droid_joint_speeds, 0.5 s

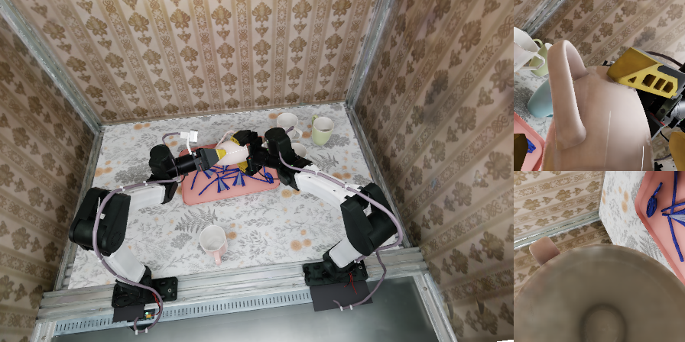R joints 28 85 54 10 -23 96, 361 -23 225, 55 77 -33, -39 -11 -91, 80. L joints -24 99 47 55 53 -53, 355 26 231, 27 -96 4, -62 -15 77, 93. Camera -192 -49 961, 54 -4 -84, -10 -100 -2

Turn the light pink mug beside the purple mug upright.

[-0.21, -0.21, 0.08, -0.67, 0.05, -0.57, 0.58, 0.15, -0.10, 0.15, -0.80, 0.00, 0.35, 0.04]
